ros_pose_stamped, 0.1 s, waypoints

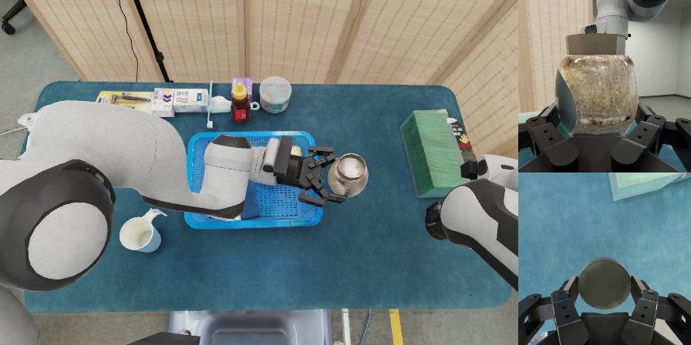R 413 -403 172, 1 -1 -100, -9 -100 1, 59. L 482 -170 196, -14 -98 12, -99 14 0, 82. Camera 215 15 826, 39 2 -92, 10 -99 2
right_pose: {position: {x: 0.4131, y: -0.4033, z: 0.1716}, orientation: {x: 0.999, y: -0.047, z: 0.005, w: 0.005}}
right_gripper: {position: 0.0588}
left_pose: {position: {x: 0.4823, y: -0.1697, z: 0.1957}, orientation: {x: 0.434, y: -0.500, z: 0.492, w: 0.566}}
left_gripper: {position: 0.0817}

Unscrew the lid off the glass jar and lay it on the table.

right_pose: {position: {x: 0.4187, y: -0.4097, z: 0.1419}, orientation: {x: 0.999, y: -0.044, z: -0.007, w: 0.028}}
right_gripper: {position: 0.0188}
left_pose: {position: {x: 0.4817, y: -0.1698, z: 0.1955}, orientation: {x: 0.436, y: -0.500, z: 0.489, w: 0.567}}
left_gripper: {position: 0.0416}
